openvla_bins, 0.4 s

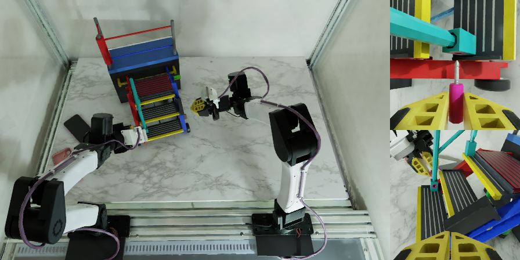R -5 -79 967, -97 14 18, -7 -94 33, 0. L -236 11 989, 31 -22 92, 24 96 15, 11. Camera 946, 1 -50 -87

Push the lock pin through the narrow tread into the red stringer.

128 128 128 128 128 128 0 130 126 128 129 127 127 0
